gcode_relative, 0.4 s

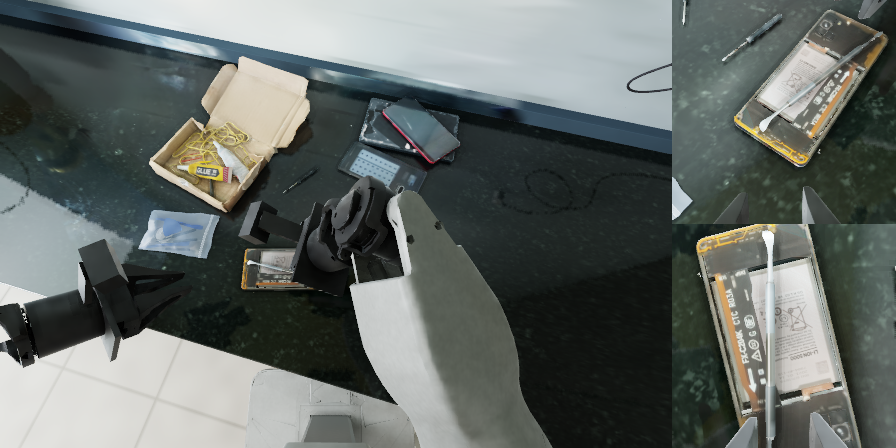R 362 32 78, 8 41 -91, 98 -22 -1, 21. L 318 194 109, 45 -65 -61, -81 -58 1, 22. Camera 240 -15 524, 38 0 -93, 2 -100 0

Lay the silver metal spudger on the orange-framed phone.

T1 G91 G1 X3.7 Y-17.5 Z17.5 A0.1 B0.1 C0.0 S22.6
T2 G91 G1 X0.0 Y0.0 Z0.0 A0.0 B0.0 C0.0 S22.7
